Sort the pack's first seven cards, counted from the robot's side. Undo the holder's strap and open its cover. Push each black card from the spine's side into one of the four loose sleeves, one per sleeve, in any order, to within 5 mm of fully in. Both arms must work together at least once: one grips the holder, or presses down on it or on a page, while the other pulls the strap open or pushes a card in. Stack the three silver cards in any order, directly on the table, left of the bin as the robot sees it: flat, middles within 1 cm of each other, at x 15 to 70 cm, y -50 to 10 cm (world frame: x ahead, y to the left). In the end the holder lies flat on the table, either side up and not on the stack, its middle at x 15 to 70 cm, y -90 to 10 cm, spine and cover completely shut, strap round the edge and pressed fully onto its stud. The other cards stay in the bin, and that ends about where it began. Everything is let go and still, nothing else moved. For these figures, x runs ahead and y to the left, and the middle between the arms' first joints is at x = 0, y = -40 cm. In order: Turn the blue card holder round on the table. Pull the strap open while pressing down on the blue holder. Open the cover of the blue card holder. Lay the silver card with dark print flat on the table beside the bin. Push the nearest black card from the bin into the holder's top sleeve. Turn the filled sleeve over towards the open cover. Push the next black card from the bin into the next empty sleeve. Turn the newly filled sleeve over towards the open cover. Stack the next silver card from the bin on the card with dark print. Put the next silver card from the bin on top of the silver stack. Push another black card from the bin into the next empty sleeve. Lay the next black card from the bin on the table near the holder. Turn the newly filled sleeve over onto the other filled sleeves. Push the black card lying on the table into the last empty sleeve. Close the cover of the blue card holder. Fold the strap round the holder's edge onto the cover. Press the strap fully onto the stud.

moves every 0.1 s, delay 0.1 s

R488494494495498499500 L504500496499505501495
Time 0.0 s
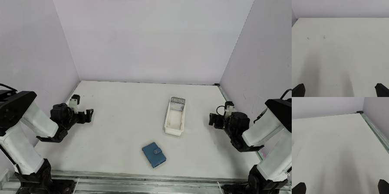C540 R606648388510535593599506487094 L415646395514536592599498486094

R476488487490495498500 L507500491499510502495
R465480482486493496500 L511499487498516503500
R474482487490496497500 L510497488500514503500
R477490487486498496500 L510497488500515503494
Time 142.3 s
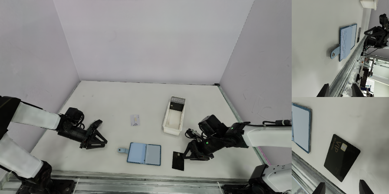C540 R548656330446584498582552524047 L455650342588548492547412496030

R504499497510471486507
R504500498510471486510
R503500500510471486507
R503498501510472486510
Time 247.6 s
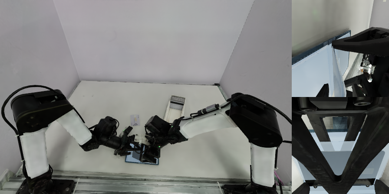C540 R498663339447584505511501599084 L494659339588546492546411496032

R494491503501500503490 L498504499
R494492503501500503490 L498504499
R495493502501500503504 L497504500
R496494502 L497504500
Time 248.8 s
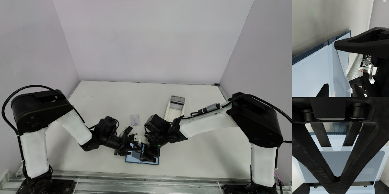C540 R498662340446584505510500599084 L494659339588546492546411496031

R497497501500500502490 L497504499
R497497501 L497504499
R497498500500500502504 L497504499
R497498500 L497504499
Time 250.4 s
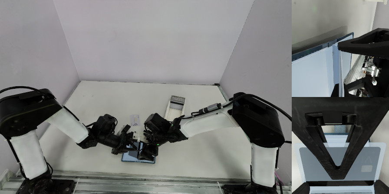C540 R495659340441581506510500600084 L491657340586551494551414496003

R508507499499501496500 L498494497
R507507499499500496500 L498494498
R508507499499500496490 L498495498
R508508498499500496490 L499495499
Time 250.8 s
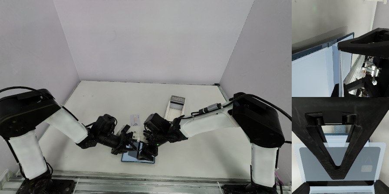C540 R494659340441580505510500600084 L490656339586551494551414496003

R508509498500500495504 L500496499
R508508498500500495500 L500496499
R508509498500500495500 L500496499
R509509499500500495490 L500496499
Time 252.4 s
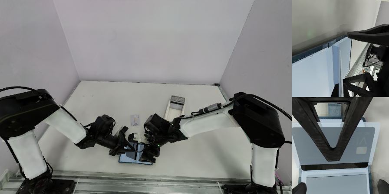C540 R497661340446584506511499599092 L488658338585552493552415501003

R497501499 L508491503504502497498
R498501499 L506492504504501497498
R500502498 L505493504504501497498
R502503498 L504495503503500498498
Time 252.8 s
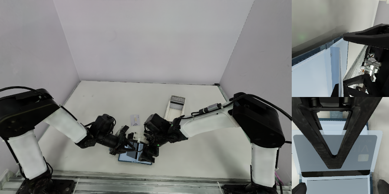C540 R496660340443582507510499599092 L489657339586551492551414499003

R502504498 L503496502
R502504499 L503496502
R503504499 L503496502
R503504499 L502497502
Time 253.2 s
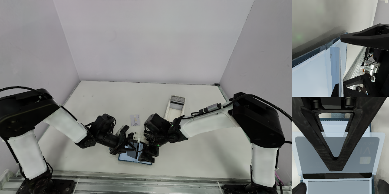C540 R496660340443582506510500600092 L489656339586551492551414497003

R503504499 L502497503
R503504499 L501497502
R503504500 L501497502
R503503499 L501497502
R503503499 L501498502
R503503499 L501498502
R503503499 L501498502
R502503500 L501498502
R502503500 L500498502
R502503500 L500498502
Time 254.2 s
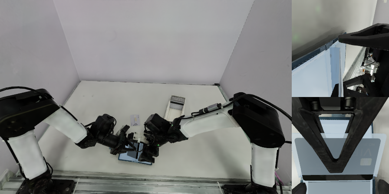C540 R496660340443582506510500600092 L490656339586550493550414497003

R504500499 L500498502
R506498499 L500498502
R508494499 L500498502
R511490498
R514481498 L502499500
R516472498 L503501499
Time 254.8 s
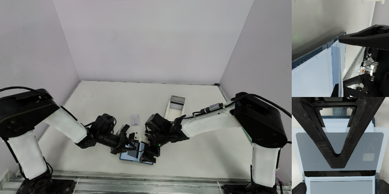C540 R498659339444583505510500600092 L490655339587549494549413496003

R519461499500500500491 L504503498
R521452500501500502491 L504507497498501503498
R514457502501500503494 L501512493497501505498
R516456501501500504481 L499518491495501507498
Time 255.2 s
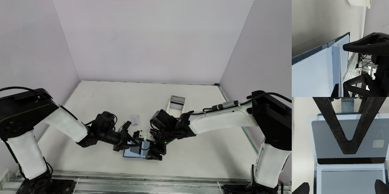C540 R505651338447585505510500599084 L494650341590544496543410493003

R520458500501500504481 L497522491494500508498
R517465500500499504487 L496523492494500509498
R516468514502501502492 L494523492494500509514
R513474527504502499493 L492524492494500510510
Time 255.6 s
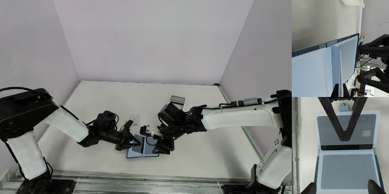C540 R514644339449586506512500599062 L496648341591542496542409492009

R514480538505503496495 L490524491494500510508
R511476546507503496494 L490522491493500511512
R509477551508503495494 L490521491493500511513
R512482551508503493500 L490520491493500511509
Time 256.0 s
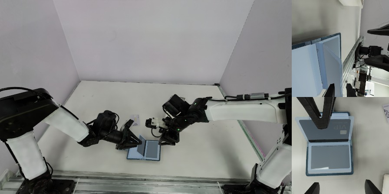C540 R519641349455589510516497599054 L497646342591541496540409491025

R508486538507502495500 L488525489492500512500
R509486538507502495495 L490530487491500513515
R510485540508502495495 L494530486490500513515
R511483550509503494500 L499529487490500512510
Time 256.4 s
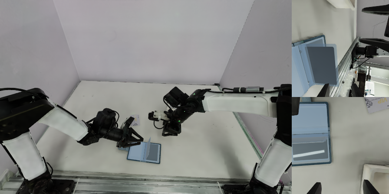C540 R525641360465593514519492598050 L498643342592539496538408489039

R507483543508503496500 L497530488491499512500
R509484542508503495494 L496534490491499513500
R510485542508503494494 L496539491491498514500
R513484550509504493500 L498541492491499513500
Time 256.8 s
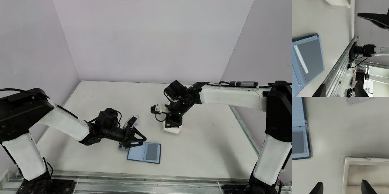C540 R529640368472594518520487597045 L501642341592538495537408490039

R510485544508504495500 L496542492491499514500
R512486543508504494494 L499542491492499515500
R512486543508503494494 L502538491493498516500
R514485550509504493500 L507537491493499517500
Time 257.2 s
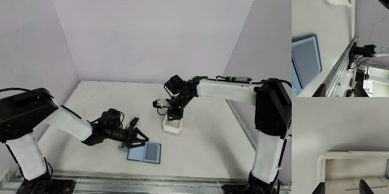C540 R534640379480595523523482596039 L505642341593538495537408489039

R511485543508503495500 L501541491492498518500
R514486543508504494494 L500547492491498522500
R514485543508503493494 L500551491490497524500
R516485550509504492500 L506550490490498526500
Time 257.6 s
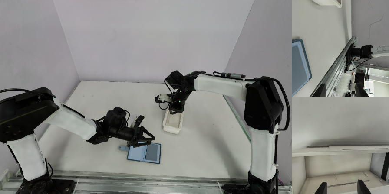C540 R539639392490596527525476594034 L512639340592539496538408488039

R513486543508504494500 L500551490491498525500
R516488542508504493495 L498554490491497526500
R517489542508504492495 L496556491491497528500
R518488549509504491500 L500556490491497529500
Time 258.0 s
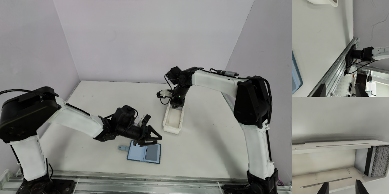C540 R544639402499595531526470592030 L519638340589545496544411489039

R515489541509504493500 L495554491492498526500
R518493541508504492494 L487553491492498524500
R519495541508505492494 L480554491492498523500
R519494549510505491500 L480551492492498522500
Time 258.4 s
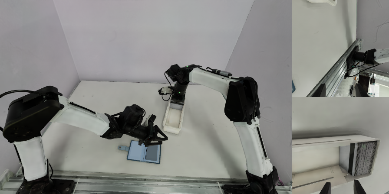C540 R548641411507594534526465590024 L522639339587549496548413490039

R517494541509505493500 L482547492493499520500
R513492526507503495500 L473535492493499517500
R506488514505502498500 L464525492493499515500
R501483511506501500500 L449525493493499514494
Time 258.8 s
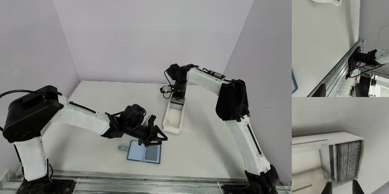C540 R553644419514592536526462589024 L522638339586550497550414490039

R499483511506501501500 L437527493493500512494
R498485511506501501500 L430536495492501513500
R498485511506500501500 L445544492492502515500
R498487511506500501500 L461544488492503514500
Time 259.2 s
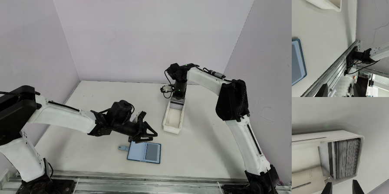C540 R553641420514592538527460588024 L508634342588548500548412492034

R499492507504500501500 L460542485492504513500
R499496505 L447543485492504513500
R499497504 L436540488493503512500
R499497504 L447535489493503511500
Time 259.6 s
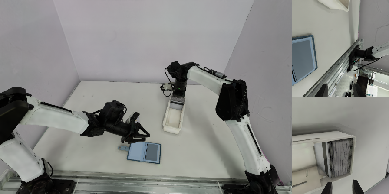C540 R552640421514591540527458587024 L498634343588547501547412492034

R499498503 L448536486492505511500
R500498501 L446541482490506512500
L436545482489505512500
L446543480489505512500
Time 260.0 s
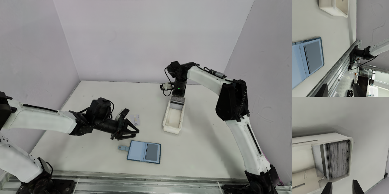C540 R552640422514590541527457586024 L488633346589545502545411490034

L449545477488506511500
L450549475487507510500
L456550474486506510500
L455548474485505509500
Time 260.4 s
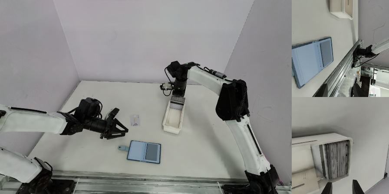C540 R552640422514590541527457586024 L476637348589545504546412489034

L465542470486506507500
L463540471486506506500
L462540472485505506500
L465538470485506506500
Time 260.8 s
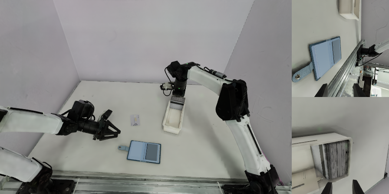C540 R552640422514590541527457586024 L468640350589545505545412486034

L469538468484506506500
L474538465482506505500
L477537464481506505500
R500498500 L479536464480505505500
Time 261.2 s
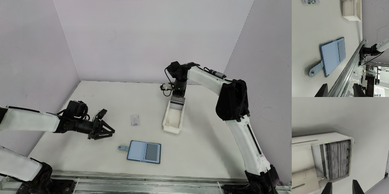C540 R552640421514590540527457586024 L463641351589545505545412483034

R499497500 L480534464480505504500
R499497500 L481532465480504504500
R499497500 L482531465480504504500
R500497500 L485528465480504503500
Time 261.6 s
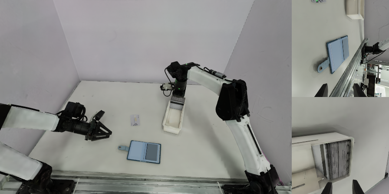C540 R552640421514590540527457586024 L459644350589546504546413483034

R500498500 L489526465480504503500
R500498500 L491524466480504503500
R499498500 L493523467480503503500
R499498500 L493523467480503503500
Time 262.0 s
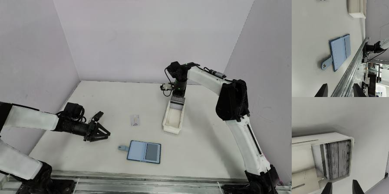C540 R552640421514590540527457586024 L458645350589546503546413482034

R500498500 L493522468480502502500
R500498500 L493521469480502503500
R500498500 L494516473483501503500
L495509480487501502500
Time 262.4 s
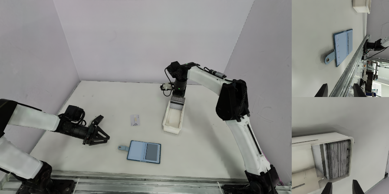C540 R552640421514590541527457586024 L457649345588547497546412490034

L496506485490500502500
L497504489492500501500
L498503493494500501500
L499501496497500501500
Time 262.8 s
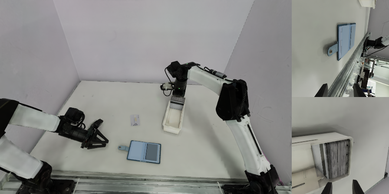C540 R552640421514590541527457586024 L456650342588547493547412495034

hold
hold
L501499502
L501499503
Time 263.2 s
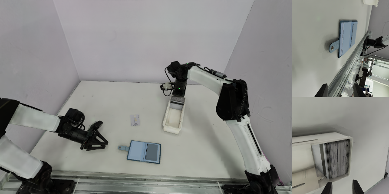C540 R552640421514590541527457586024 L456650341588548492547412497034

L501499503
L501499503
L501499503
L501499503
L501499503
L500499502
L500499502
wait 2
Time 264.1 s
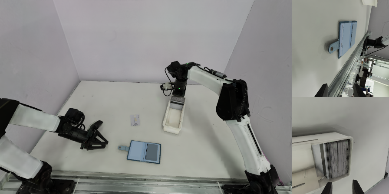C540 R552640421514590541527457586024 L456650341588547493547412497034

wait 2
R504498512507501498500
R509496524515501495500
R513494536522501493500
R516493542526501491500
R512492537523501493500
R510496536517502495500
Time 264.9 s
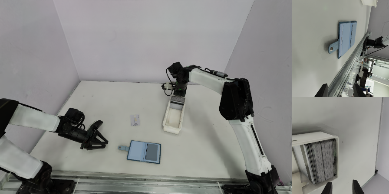C540 R556640429518582555523442578024 L456650342588547493547412497034

R507499532512502497500
R507502530508501498500
R506509528505501499500
R505518524502501498500
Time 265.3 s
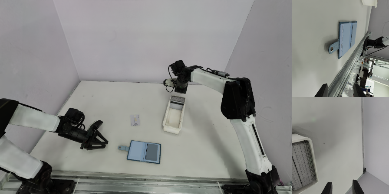C540 R559634436519576563524435572024 L456650342588548493548412497034

R503526519
R501528515
R500527513
R501525512
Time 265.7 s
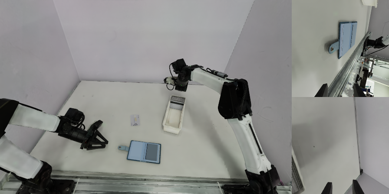C540 R560636441519575564524433571024 L456650342588548493548412496034

R502524512
R502525508498501498500
R501525505497501498500
R500525503497500498500
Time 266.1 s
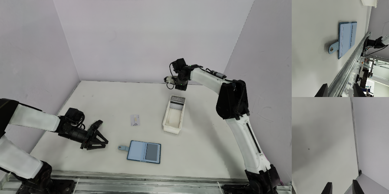C540 R560636443520574564524433570024 L456650342588548493548412496034

R499524502497500498500
R499524503498500498500
R499524503
R499522503
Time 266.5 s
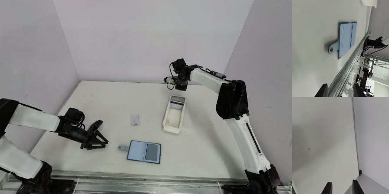C540 R560639443520575563523434572024 L456650342588548493548412496034

R499515502
R499505502
R499497502
R499496501
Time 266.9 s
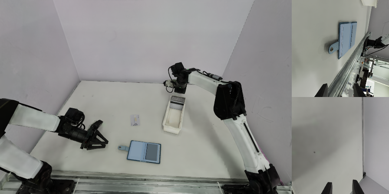C540 R560643444520576562523435572024 L456650342588548493548412496034

R500497500
R501498499
R501498498
R501499498
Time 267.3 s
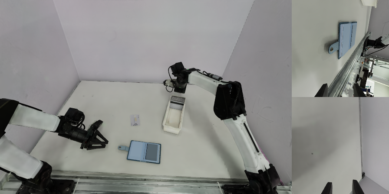C540 R560642444521575563523434571024 L456650342588548493548412496034

R500499498
R500499498
R500498499
R500497499
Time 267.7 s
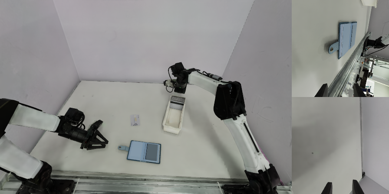C540 R560643444521575562523434572024 L456650342588548493548412496034

R500497499
R500497499
R500497499
R500495500
R499494501
R500494501
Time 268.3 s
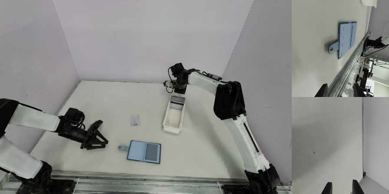C540 R561644443521576562522434572024 L456650342588548493548412496034

R500503501
R500512501
R499519500
R499522501
R498514503
R498506505503500502500
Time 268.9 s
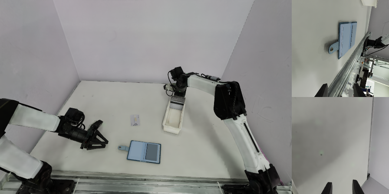C540 R561651442522576561522435573024 L456650342588548493548412496034

R496501502
R496501497
R495500493
R495496492
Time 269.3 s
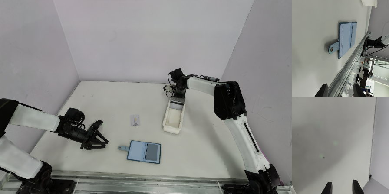C540 R561653442522576561522435573024 L456650342588548493548412496034

R493494491
R491495490
R491497493
R490498492
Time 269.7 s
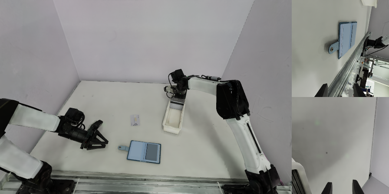C540 R561651439522575562522434572024 L456650342588548493548412496034

R491500492
R492501492
R491501490
R490502489
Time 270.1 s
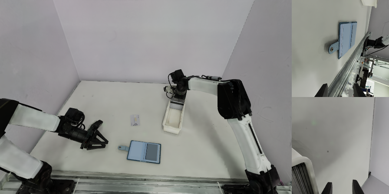C540 R561650438522575563522433571024 L456650342588548493548412496034

R490503489
R491504491
R491505493
R492506494
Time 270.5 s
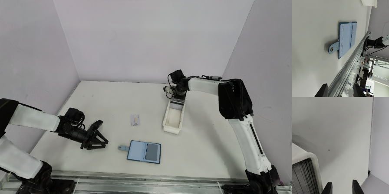C540 R560649437522574564523433570024 L456650342588548493548412496034

R492506494
R493506494
R493506494
R494506495497499501500
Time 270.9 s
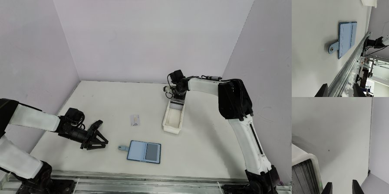C540 R560649437523573564523432569024 L456650342588548493548412496034

R496506495497499500500
R498506496497499500500
R498506496497499500500
R498506496497499500500
